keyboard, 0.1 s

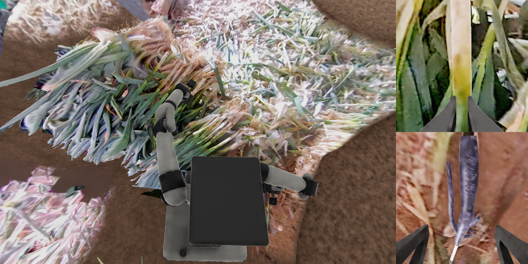R 471 1449 316, 0 100 -1, -99 1 10, 67. L -71 1079 787, 14 92 36, 83 9 -55, 10. Camera 1558, 0 89 46, 100 0 0

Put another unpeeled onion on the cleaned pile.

L> d6 s12 k1 x3
